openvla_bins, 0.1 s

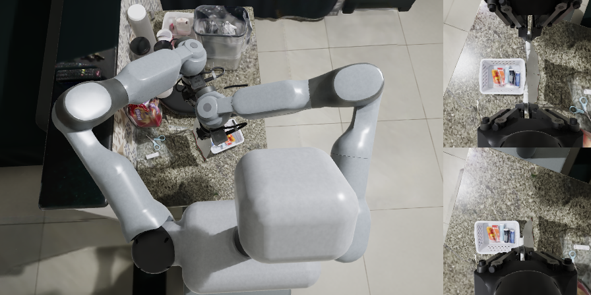R -41 -39 1144, -5 19 98, -91 39 -12, 9. L -82 -141 1177, 6 43 90, -92 38 -12, 9. Camera 1352, -1 -31 -95

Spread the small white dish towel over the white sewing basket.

135 126 130 128 127 127 11 135 124 131 128 128 127 11
